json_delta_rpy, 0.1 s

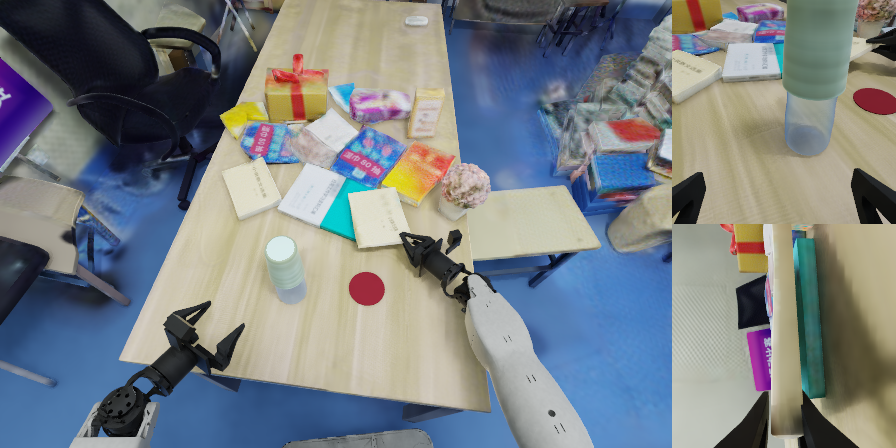R 593 -158 64, 82 55 -15, -12 -9 -99, 16. L 398 266 137, 77 -58 -27, -60 -80 -1, 89. Base. Head -5 56. Camera 164 55 799, 55 -5 -83, -9 -100 0

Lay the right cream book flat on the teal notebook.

{"right": {"position": {"x": 14.4, "y": 17.0, "z": 1.5}, "rotation": {"roll": -0.2, "pitch": 0.3, "yaw": 0.9}, "grip": 0.00}, "left": {"grip": 1.00}}
